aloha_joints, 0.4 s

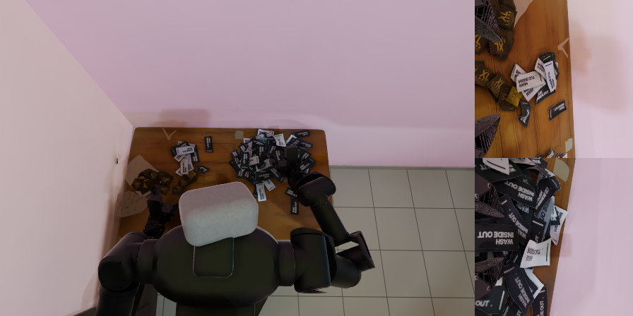R joints 7 -40 13 -116 -48 45 -18, 453 -247 54, 68 15 -72, 21 -98 0, 55. L joints 59 13 4 -144 12 26 2, 274 230 116, 82 -11 -57, -13 -99 1, 92. Camera 41 -44 1268, 31 0 -95, 1 -100 1
[1.024, 0.226, 0.071, -2.517, 0.207, 0.449, 0.039, 1.00, 0.116, -0.693, 0.226, -2.026, -0.841, 0.787, -0.318, 0.59]

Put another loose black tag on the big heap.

[1.024, 0.226, 0.071, -2.517, 0.207, 0.449, 0.039, 1.00, 0.159, -0.766, 0.159, -2.108, -0.904, 0.828, -0.292, 0.60]
